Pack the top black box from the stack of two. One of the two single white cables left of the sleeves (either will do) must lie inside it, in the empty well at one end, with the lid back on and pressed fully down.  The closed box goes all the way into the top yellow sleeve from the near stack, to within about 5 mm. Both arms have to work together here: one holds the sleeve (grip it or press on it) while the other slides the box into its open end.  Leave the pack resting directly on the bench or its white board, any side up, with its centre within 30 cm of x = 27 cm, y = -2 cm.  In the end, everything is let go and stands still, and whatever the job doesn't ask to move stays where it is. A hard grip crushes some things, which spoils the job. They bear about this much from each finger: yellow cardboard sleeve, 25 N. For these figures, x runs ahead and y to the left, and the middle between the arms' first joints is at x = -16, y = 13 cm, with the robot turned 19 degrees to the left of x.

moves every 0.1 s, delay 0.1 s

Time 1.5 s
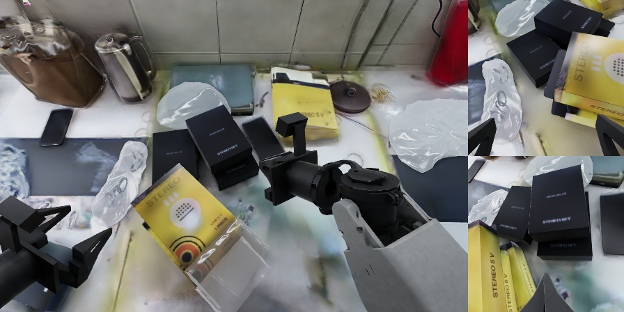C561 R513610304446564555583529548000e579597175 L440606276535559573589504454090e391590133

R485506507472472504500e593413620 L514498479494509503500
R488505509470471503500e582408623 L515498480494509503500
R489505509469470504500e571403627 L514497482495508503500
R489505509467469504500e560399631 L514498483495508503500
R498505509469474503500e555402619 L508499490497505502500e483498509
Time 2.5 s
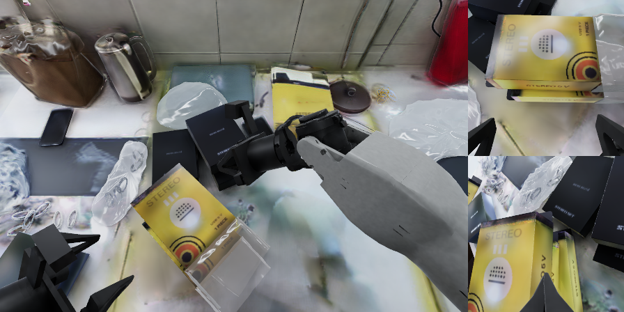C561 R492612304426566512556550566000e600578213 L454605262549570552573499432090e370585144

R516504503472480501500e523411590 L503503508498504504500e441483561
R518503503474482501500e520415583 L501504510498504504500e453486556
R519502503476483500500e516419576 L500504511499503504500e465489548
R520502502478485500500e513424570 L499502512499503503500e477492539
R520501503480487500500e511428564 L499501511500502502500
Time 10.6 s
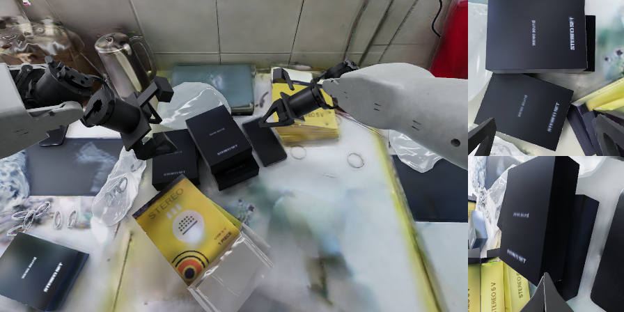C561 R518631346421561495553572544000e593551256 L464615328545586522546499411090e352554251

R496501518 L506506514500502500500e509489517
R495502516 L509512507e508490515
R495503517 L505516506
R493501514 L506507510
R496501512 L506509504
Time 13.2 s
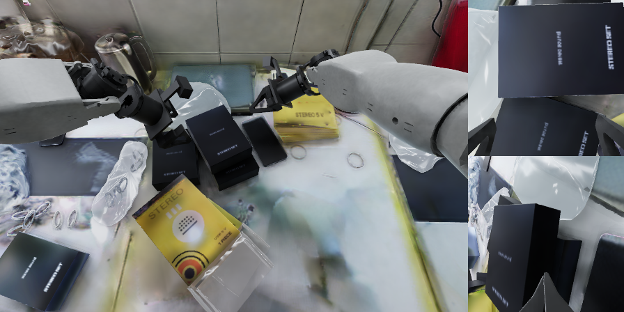C561 R510635360422562499555571545000e577554265 L469630340545586523545501411090e363551263

R479519493 L503531497
R483511494 L504523499
R486505494 L505520503500499500500
R489501494 L507514508
R487499492 L512506506
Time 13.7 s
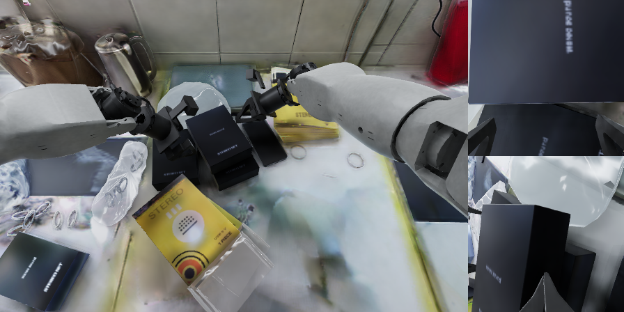C561 R502642357422563496554570546000e571558266 L470643341544587523547500412090e368556263

R485497490 L514501504
R487499490 L513499505
R497499482498503502500 L519498500500504499500
R509500476498506502500 L526498493501508499500
R517501467497507504500 L533497488501510498500e514506505
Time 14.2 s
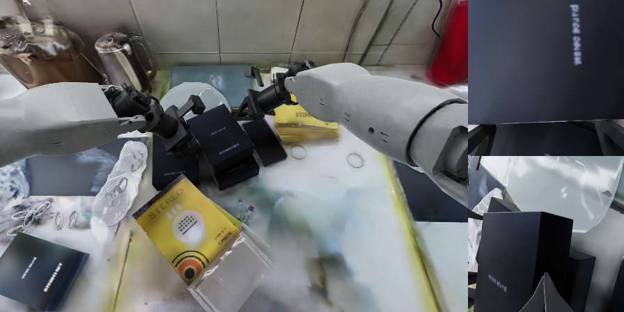C561 R501640357424565502558567546000e576557264 L473644342542588521545499411090e372557265

R522504465496507504500 L539495486501511497500e516507505
R515503473497505503500 L531493490501508497500
R503500480497502502500 L521493493500505498500
R492484489498499502500 L512481498501503498500
R488472491498498503500 L508469500
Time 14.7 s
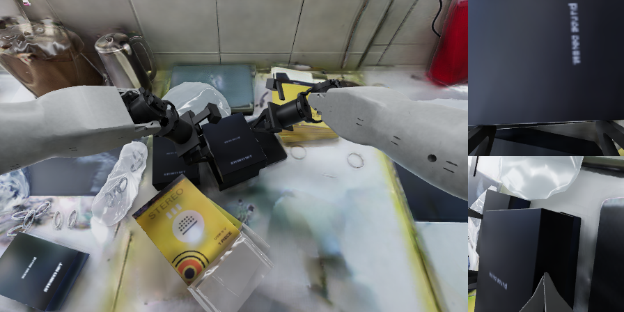C561 R512640348424565510563568538000e591557252 L482644336545588515534499406090e376558267

R489464493498498504500 L508460502
R489461494499498504500e515480502 L509456504501501497500
R491460493499499503500e517477501 L512454503501501497500
R494456492499499503500 L514455500502501497500
R505468484499500504500 L525467494502503497500
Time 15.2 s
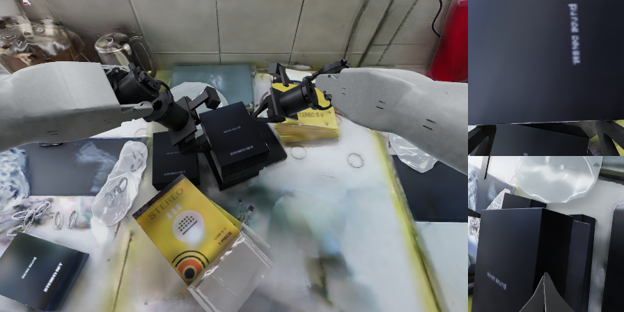C561 R513623348425565510563568537000e600550250 L483627336544588515534499406090e373553268

R516484476498501504500 L535482487501505498500
R522497471497502503500 L541492482500506498500
R524503470497503502500 L544494480501506498500
R523502471498503502500e524488476 L543494480501506497500
R522500472498502503500e522486478 L542495481500506497500e520499511
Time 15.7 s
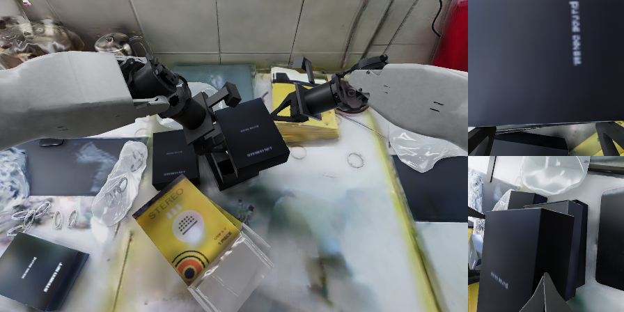C561 R525619340425564515565568534000e610544241 L494623330545588513529499404090e377552271

R522498473498502503500 L543496481500506497500e522498512
R521495475499502504500 L543492485502505497500
R521496475499503503500 L542491486501505497500
R521498473498503503500 L542493482501506497500
R521499472498503504500 L543496480500506497500
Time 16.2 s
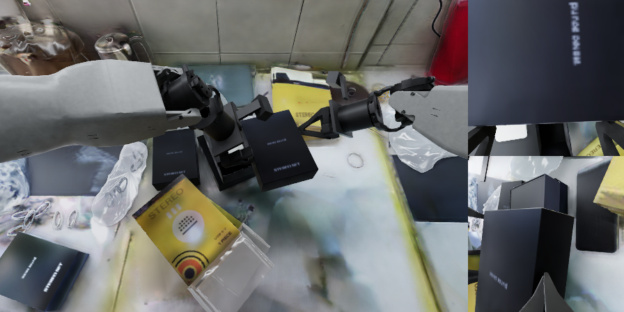C561 R542619330426565520568568530000e620538228 L511623322546588510521499402090e387553275

R520500472498502504500 L542497480500506496500
R521499472498502504500 L543496480501505496500
R520499472498502504500 L543495480501505496500
R519499473498502503500 L542496480501505496500e526501507
R519499472498502503500 L542496480500506496500e527500507
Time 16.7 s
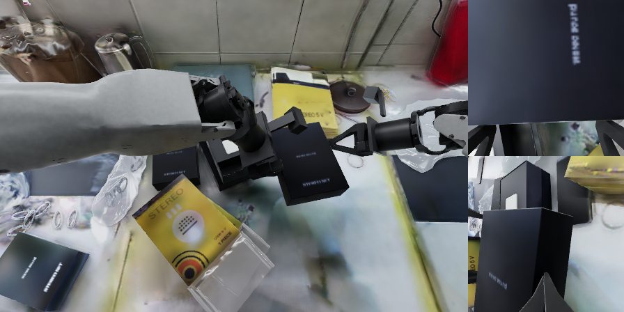C561 R558620319428564525569568525000e627532215 L526624314548587507515499401090e398556277

R519498473499502504500 L543494480500506496500
R520498475499503504500 L543492482500506496500
R521499474499503503500 L543493480501506496500
R520500473499502503500 L543495479501506497500
R519499473498502504500 L542495479500505497500
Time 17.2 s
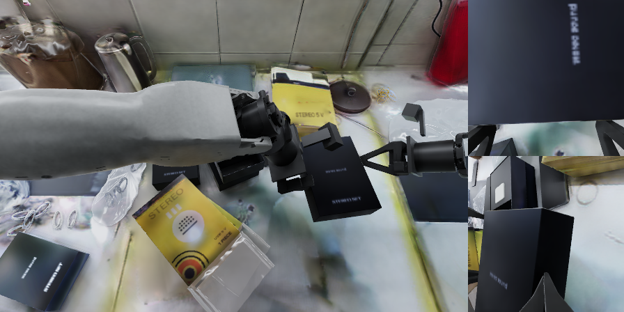C561 R573620309430564531571568521000e632526204 L541624306550587503508499400090e410557279

R519502474498502504500 L543497479500505497500
R519505475499502504500 L542500479500506498500
R517507475499502504500 L541502480500506498500
R514516477498502503500 L538510481500505498500
R511523481499501503500 L535517484500504499500
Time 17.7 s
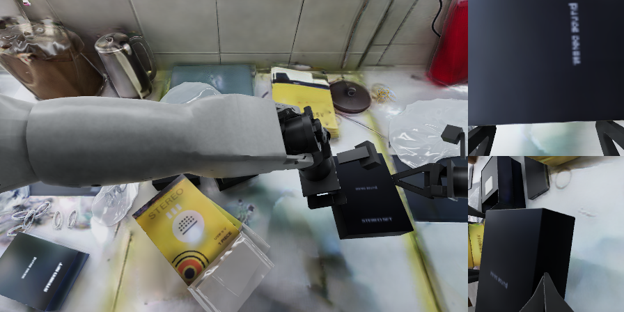C561 R588623300431564535571568516000e634523196 L555628299549587500501499400090e423559278

R506526483499500503500 L530520484500504499500
R496531488498499504500 L521525488500503499500
R490535494498499504500 L514529493e515523484
R485536497499498503500 L510530496e511526481
R482531496499498503500e492526510 L508530493
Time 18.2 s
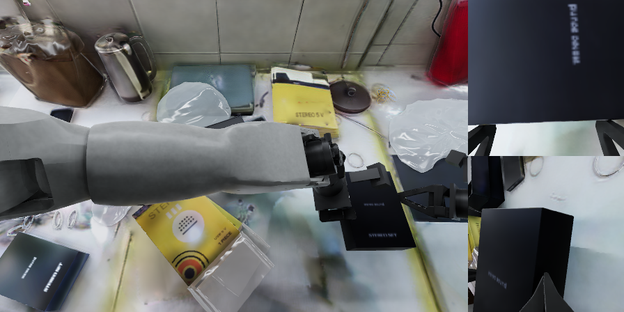C561 R594637296433564537572568514000e633526197 L561640296547588499498500400090e433563275

R483525495499498504500e493524506 L508524492
R486524493498499504500e493522505 L510515493500501497500
R489526492498499503500 L512507495500501497500e507515487
R487518493499498504500 L510506493500502497500e506516486
R485512494499498504500 L510507492499501497500
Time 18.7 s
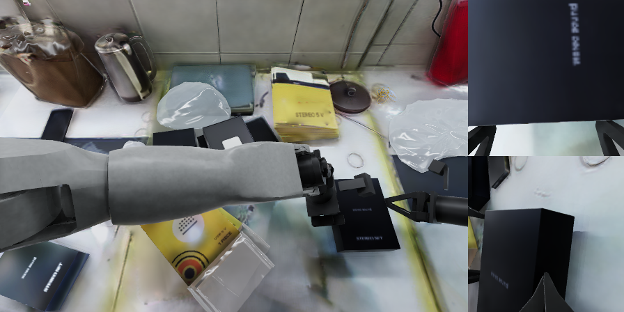C561 R593648297433564537572568514000e630534201 L561651297547588500498500400090e435571269

R484509495498498504500 L509507492
R485508497499498503500 L509504495
R486507498500498503500 L510501496e506509491
R487507498500499504500 L511501494500501497500e506511489
R486508496499499504500 L510502494
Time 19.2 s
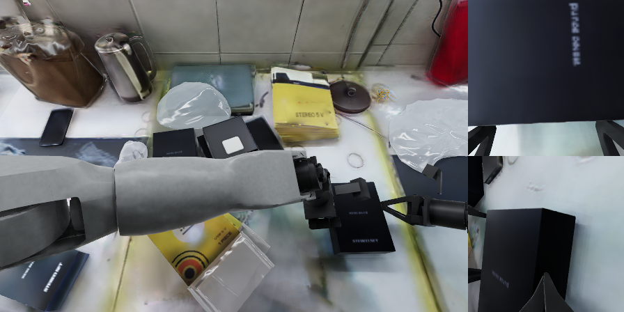C561 R593652297432564537572568514000e629537202 L561656297547588499498500400090e436574265

R485505494498498504500 L509501492
R485502496499498504500 L509497495
R485500497499498504500 L509496495
R485499497499498504500 L509495495
R484499497499498504500 L509496495
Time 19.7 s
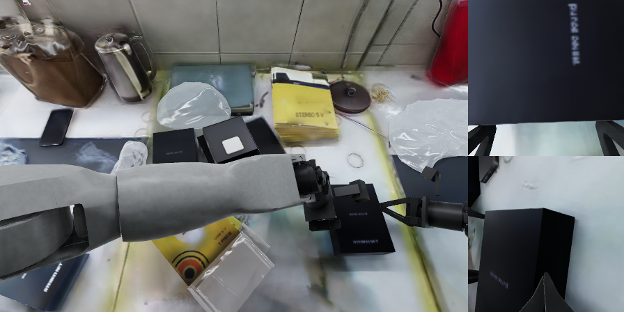C561 R593653296432564537572568514000e628538203 L561657296547588499499499400090e435576264

R484499497499498504500 L509496495
R486500497499498503500 L508495496
R486500497499498503500 L508495496
R499499497499498503500 L501495496
R513499498499498503500 L493496496
R515500499 L487484496
R515502501 L480476499
R510502500 L476471501
R506502499 L474469507e470494506
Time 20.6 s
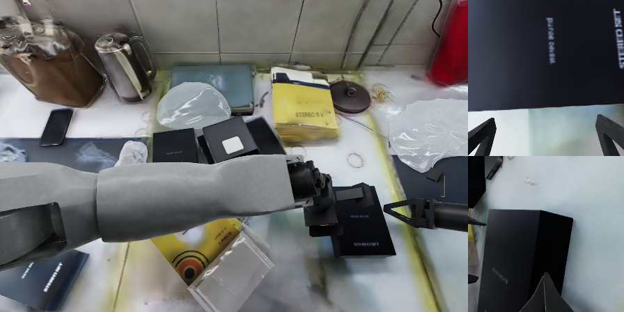C561 R596653295429561534568571515000e628539203 L557648291551586497496498400090e428575265

R503501499 L475468507500499502500e472493507
R503501499 L471474503
R503501499 L467479501
R503501499 L463481501
R502501499 L472491503
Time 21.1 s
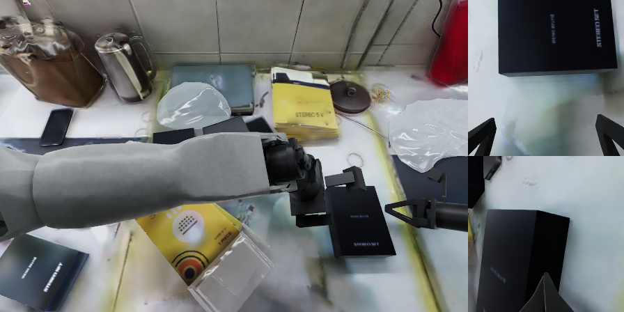C561 R596653295429561534568571515000e628539203 L547635293550586498497499400090e416572269

R502500499 L473490503500499500500
L471485501500499498500e466486504
L466479499500500497500e459482504
L471488508
L470491509501499500500
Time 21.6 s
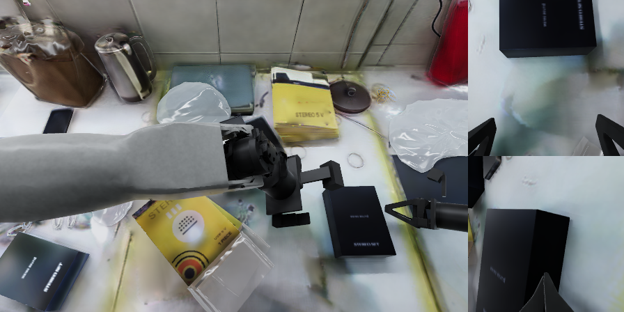C561 R596653295429561534569571515000e628539203 L535627292553585497497498400090e401567270

L469487502
L466481498500500498500
L473490501e473484501
L471492505500498500476e473481502
L466489506501499501476
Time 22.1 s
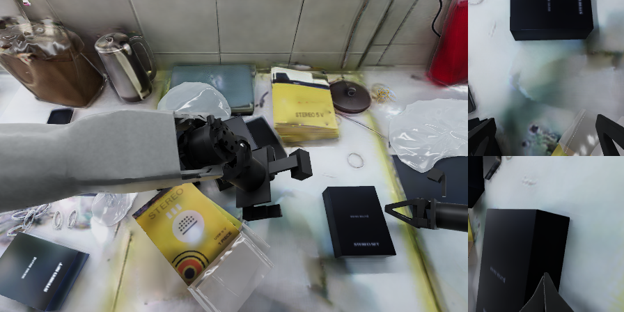C561 R596653295429561534569571515000e628539203 L521622294554584498498499400079e386561269

L463484501500500500487
L471493502
L469497504500499502500
L467496501500500503500
L461492499500500503500
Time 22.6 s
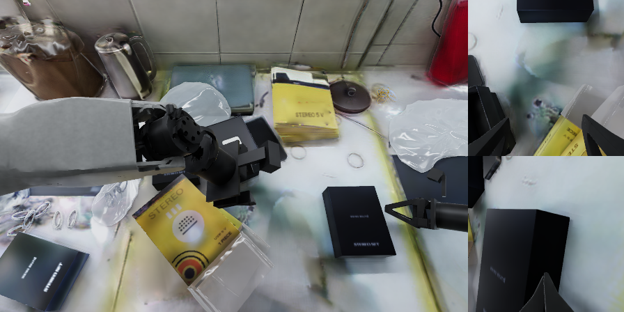C561 R596653295429561534569571515000e628539203 L509615293555584497497498400064e374555268

L469497504501499503500
L469501504500499504500
L465502500500499505500
L459500498500500505500
L469501502500499504500
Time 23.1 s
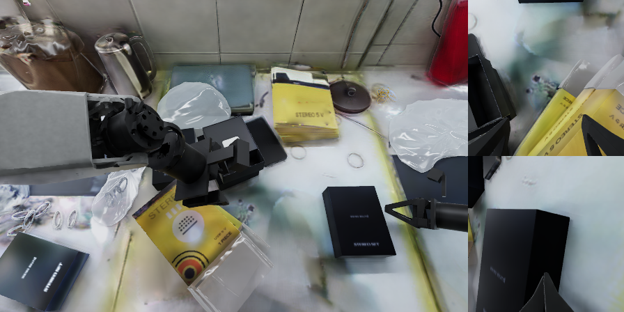C561 R596653295429561534569571515000e628539203 L496614293551586497497499400064e365549265

L468501505500498505500
L466501501500499505500
L460499499500500506500
L469501503500499505500
L469501504501499505500
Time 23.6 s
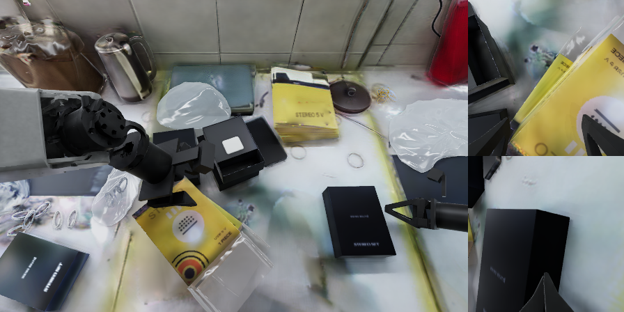C561 R596653295429561534569571515000e628539203 L480614294545589498498498400064e355543261

L466501500500499506500e482494485
L459500498499499507500e478493481
L469501502500498505500
L469503500500499505500
L465502498500500506500
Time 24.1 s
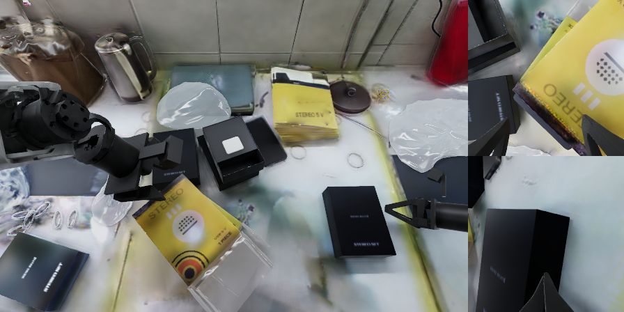C561 R596653295429561534569571515000e628539203 L466614296538593499499500400064e347539255

L459501498499499507500
L470498505500498505500e487497485
L471499505501498504500e487500483
L467503499500499503500
L459509491497500504500
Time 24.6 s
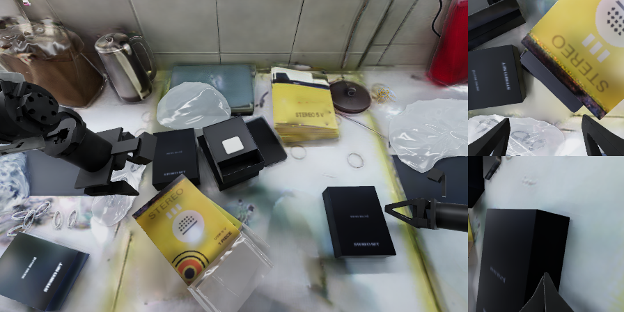C561 R596653295429561534569571515000e628539203 L453612297531595501499501400064e341536250

L467505498499498504500
L470503503501498503500e488501481
L468504502501499503500e488503478
L460511497499499504500
L468514491497498504500
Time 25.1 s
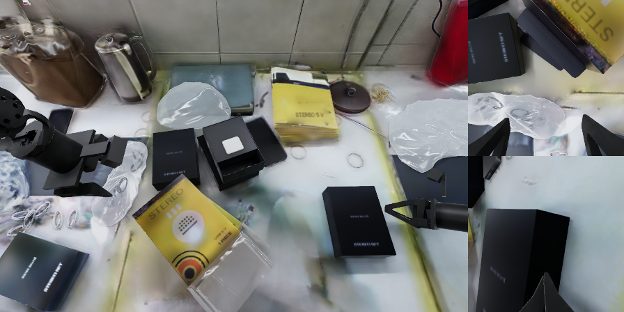C561 R596653295429561534569571515000e628539203 L437615296526597500499500400064e335534241

L471512497499499504500
L469512501500499504500
L462514500500499505500e491503479
L469511500499498504500e493505482
L470516498499498504500
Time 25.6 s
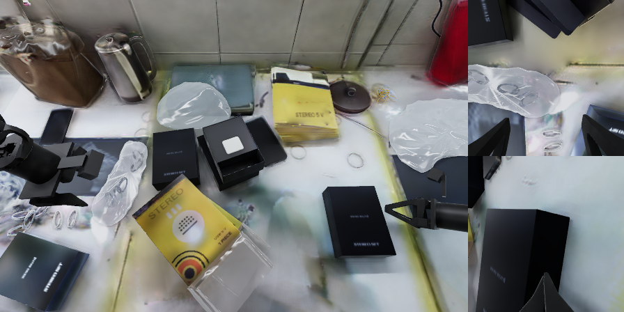C561 R596653295429561534569571515000e628539203 L425619297521598500499500400064e331533235

L467523491497499505500
L463523494499499506500
L473513499500498504500
L472513499500498504500e495503486
L468516498499499504500e496505486
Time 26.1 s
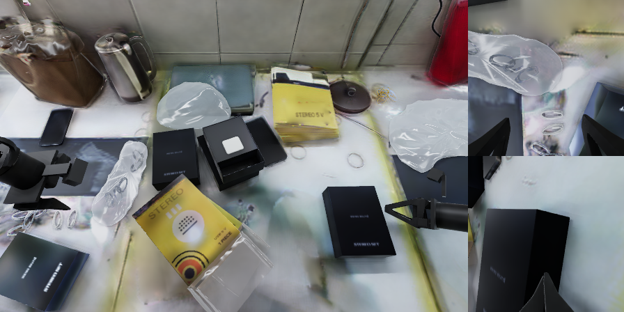C561 R596653295429561534569571515000e628539203 L412627296515599500501500400064e328533229

L462523494498499505500
L472518492498498504500
L472515495499498504500
L470517497499499505500
L466518500500499506500
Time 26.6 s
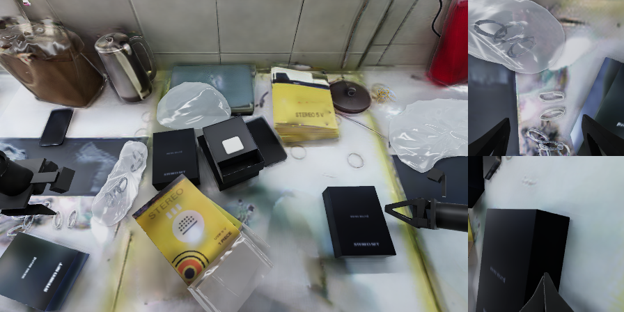C561 R596653295429561534569571515000e628539203 L399634296509600500501500400064e326534224

L474515497499499504500
L482515496499499503500
L486516498499499503500e502509496
L487517498500499503500e502511496
L491518494499500502500
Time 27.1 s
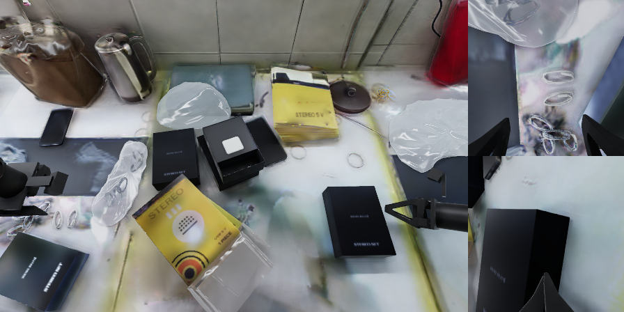C561 R596653295429561534569571515000e628539203 L390641297503600501502501400064e326535223

L493516492498500502500
L493510498
L494508499500499502500
L493508499
L493510497499500502500
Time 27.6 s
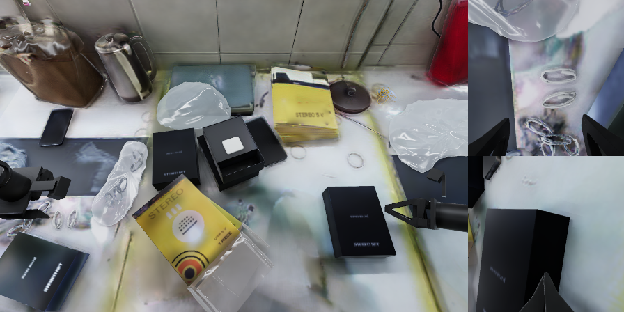C561 R596653295429561534569571515000e628539203 L388645296502600500502500400064e327537223

L493509497
L495506498
L497502498
L497502498
L497502498
L497502498
L497501498
L498501498
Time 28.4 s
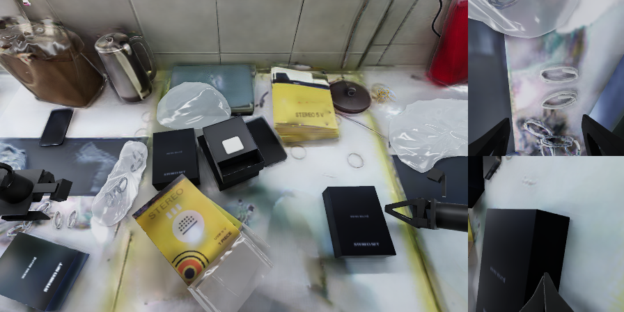C561 R596653295429561534569571515000e628539203 L387647296501600499502499400064e328538223

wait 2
L508510495500499501500
L515518491
L518518489
L513518491
L506516498
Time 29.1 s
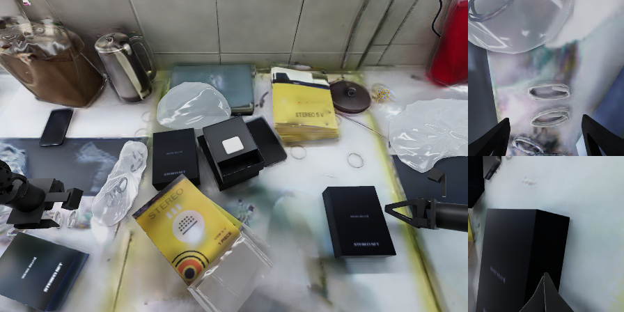C561 R596653295429561534569571515000e628539203 L392654292500600499502499400064e329542224

L502516500
L502513500
L503511499
L505509499e503509498
L504508499e503509497
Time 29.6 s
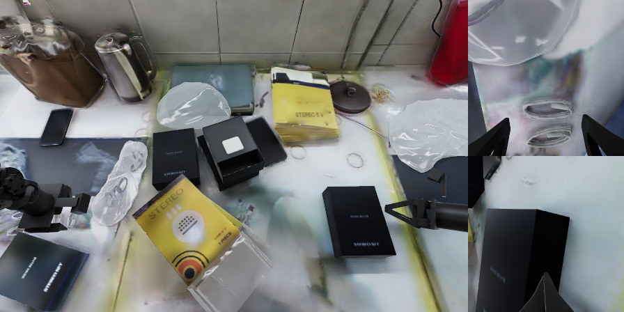C561 R596653295429561534569571515000e628539203 L392660292499600499503499400064e331545225

L502509497
L502509497
L502506500
L502503500500500499495
L502501500500500499495
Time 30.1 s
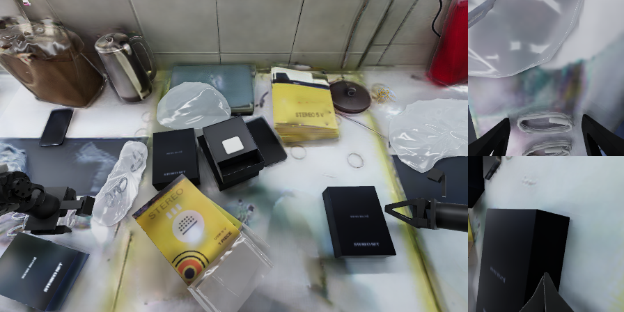C561 R596653295429561534569571515000e628539203 L392663292499600499503499400064e332548225

L501500501500500500492
L500500501501500500492
L501500501501499500492
L501499501500499500492
L500500500500500500492
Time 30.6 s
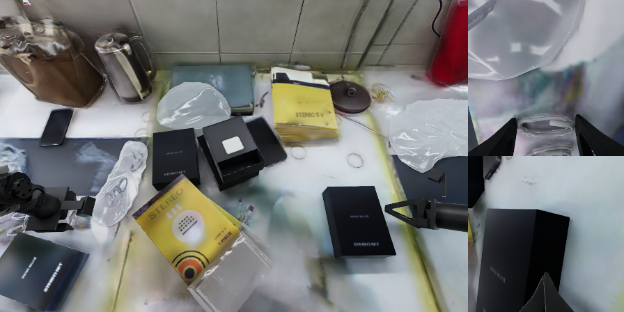C561 R596653295429561534569571515000e628539203 L392663292500600500503500400052e332548225

L501500499500500500495
L501500500500500500495
L500500500500500500506
hold
hold
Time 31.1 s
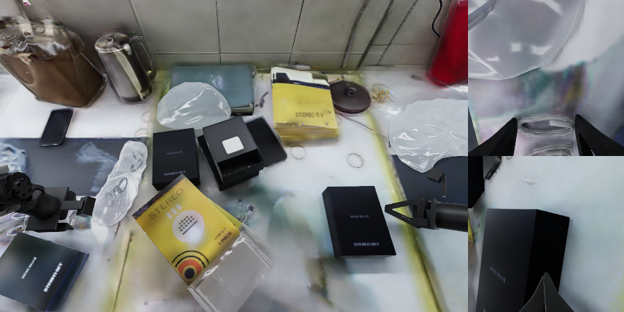C561 R596653295429561534569571515000e628539203 L392663292500600500503500400052e332547225

hold
L502484500
L503468501
L509452504500502500500
L507443514502502500500
L518446525503507500500
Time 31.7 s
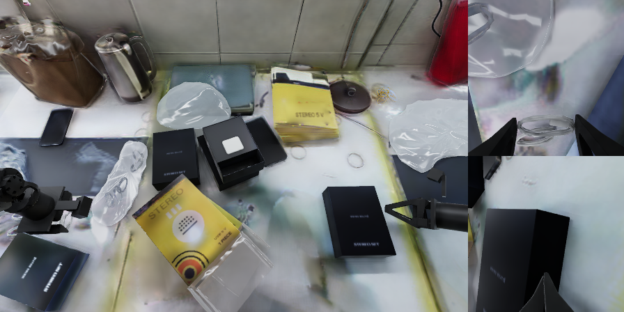C561 R596653295429561534569571515000e628539203 L396653289500600496502496400052e331544225

L529454528502512500500
L534467529502513500500
L538476525501513499500e514507525
L534481523501512499500e515508523
L532486519500512499500
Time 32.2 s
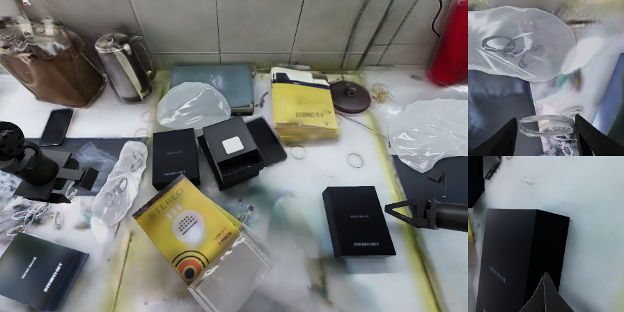C561 R596653295429561534569571515000e628539203 L408634302499600499484499401052e333541234

L531489518500512500500
L532487522501512500500
L535486523502512499500
L536488521502513500500
L536490520501513500500
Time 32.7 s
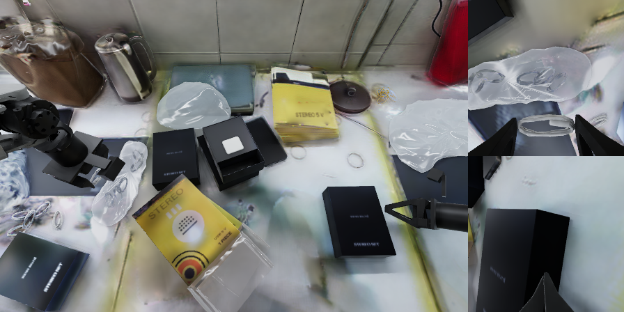C561 R596653295429561534569571515000e628539203 L424629309500600499464499407052e342544245

L537494517500513500500
L537495518501513500500
L537496517501513500500
L537496516500513500500e528509523
L537497516501513500500e529509521
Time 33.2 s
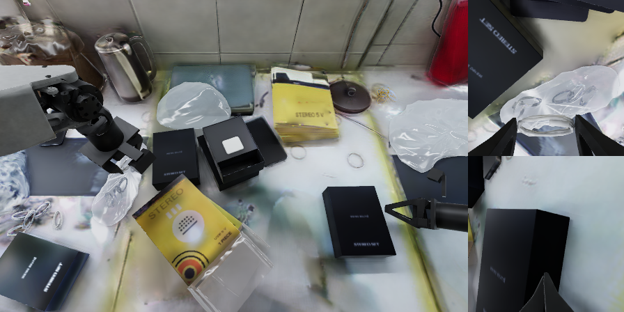C561 R596653295429561534569571515000e628539203 L443628316499600498442498418052e355547258

L539498515501513499500
L539499513500513500500
L538500512500513500500
L539496514501513500500
L524496509501508500500
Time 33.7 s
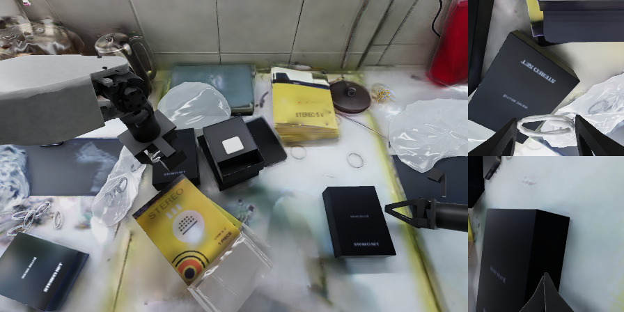C561 R596653295429561534569571515000e628539203 L459628321499600498427498431052e368550267

L525496508501507500500e521506509
L528499507501509500500e525508510
L535501509501510500500
L543500503500510500500
L544499501500510500500
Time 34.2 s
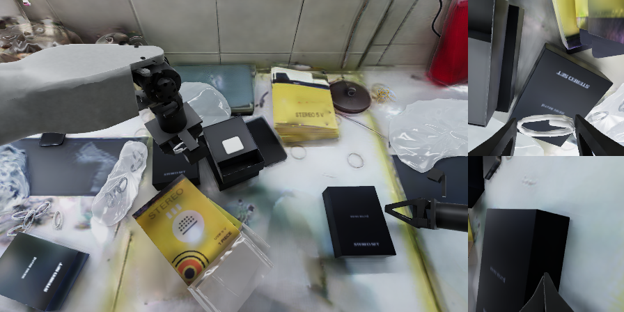C561 R596653295429561534569571515000e628539203 L473627325499600499418499443052e380552272

L542499502500510500500
L539497504501509500500
L537497502501508500500
L534498500501507500500e529506506
L525499499500506501500e523506503
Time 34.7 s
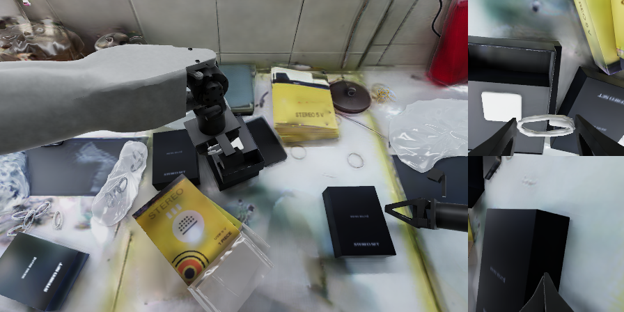C561 R596653295429561534569571515000e628539203 L493628324499600500410499457052e396554278

L519503499500504500500
L516506499500503500500
L512507500500503500500
L510506501
L509504501
